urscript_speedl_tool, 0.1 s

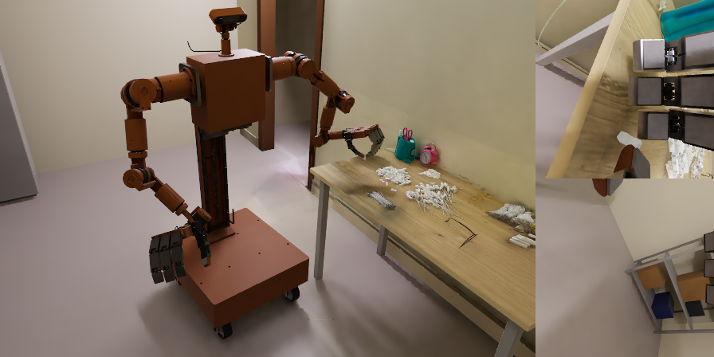R -258 970 1148, 46 80 -39, 71 -6 71, 114, tips -129 -30 147, -226 -162 111, -205 -196 107, -176 -221 95. L 540 964 2055, 10 96 -27, 99 -7 11, 13, tips -134 68 120, -117 89 117, -85 107 115, -63 131 104. Base. Camera 987, 0 47 88, 100 0 0

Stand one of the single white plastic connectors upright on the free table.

speedl(in_tool([0.000, 0.000, 0.000, 0.00, 0.00, 0.00]), a=5) # right
rq_move(0) # right
set_thumb([0.000, 0.000, 0.000]) # right
set_index([0.000, 0.000, 0.000]) # right
set_middle([0.000, 0.000, 0.000]) # right
set_ring([0.000, 0.000, 0.000]) # right
speedl(in_tool([0.003, -0.003, 0.005, 0.00, 0.00, 0.00]), a=5) # left
rq_move(201) # left
set_thumb([0.000, -0.010, 0.011]) # left
set_index([-0.065, 0.067, 0.039]) # left
set_middle([-0.113, 0.123, 0.063]) # left
set_ring([-0.107, 0.126, 0.064]) # left
set_base([0.000, 0.000, 0.00])
